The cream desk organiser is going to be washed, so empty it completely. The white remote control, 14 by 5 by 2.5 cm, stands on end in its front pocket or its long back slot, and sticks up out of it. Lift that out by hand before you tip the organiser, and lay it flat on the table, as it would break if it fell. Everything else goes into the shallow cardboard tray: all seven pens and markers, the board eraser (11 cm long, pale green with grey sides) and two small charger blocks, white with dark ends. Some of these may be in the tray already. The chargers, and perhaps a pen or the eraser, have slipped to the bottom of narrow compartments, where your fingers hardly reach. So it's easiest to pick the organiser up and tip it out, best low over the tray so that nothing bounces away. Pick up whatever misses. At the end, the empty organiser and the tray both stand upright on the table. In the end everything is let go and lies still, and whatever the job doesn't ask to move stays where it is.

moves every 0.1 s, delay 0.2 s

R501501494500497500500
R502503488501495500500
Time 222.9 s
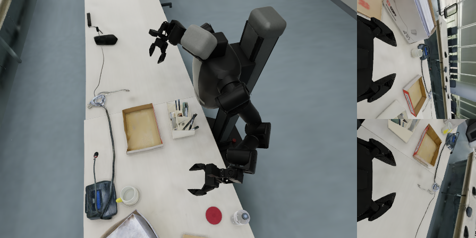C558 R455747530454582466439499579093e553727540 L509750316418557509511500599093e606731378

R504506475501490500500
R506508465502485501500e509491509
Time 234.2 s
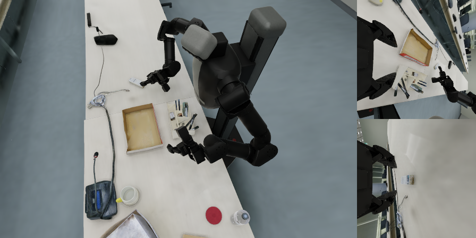C558 R432781518434562543446501416081e492693553 L494754377461568562584500554085e601721347

R504480495499500500506e509494509 L488505564500513500481
R503491499 L489504564500513500474
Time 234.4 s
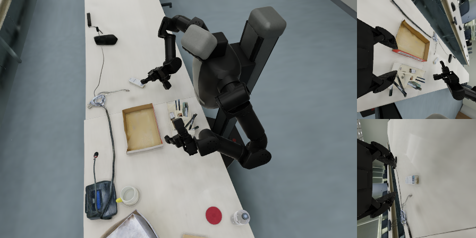C558 R434773516433561542447500415089e494690555 L491755390467569565589500545072e594722343

R501496500 L489504564500513500482
R500499501 L490504554500511500479
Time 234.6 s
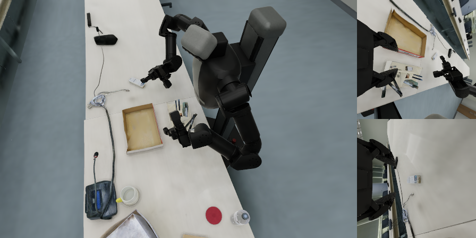C558 R434770516434562542447500416092e495689557 L489756403473569567593500537058e584725340

L492503546500509500487
L494502532500506500489
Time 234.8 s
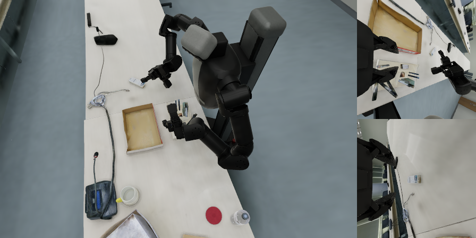C558 R435769516434562542446500416092e495689557 L486757415479569569596500530044e574728340

L497501522500504500494
L498501509
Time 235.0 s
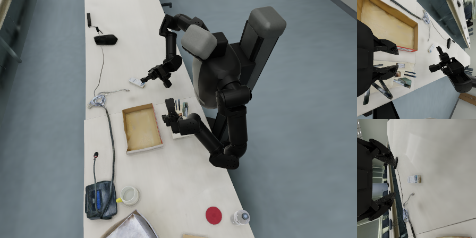C558 R435769516434562542446500416092e495689557 L485757423483569570597500524035e566730341

L499500503
hold
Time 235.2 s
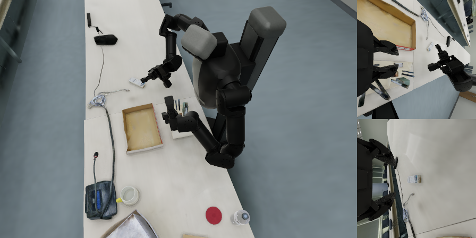C558 R435769516434562542446500416092e495689557 L485758426484569570598500522032e563730342

hold
hold
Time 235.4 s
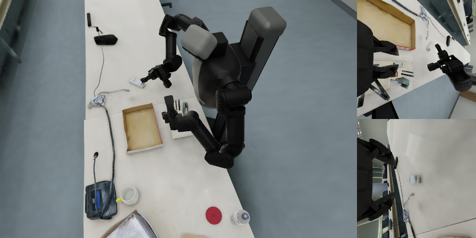C558 R435769516434562542446500416092e495689557 L484758426484569570598500522031e562731342

L500505501
L500511503500501500500
L502522506
L503531508500502500500
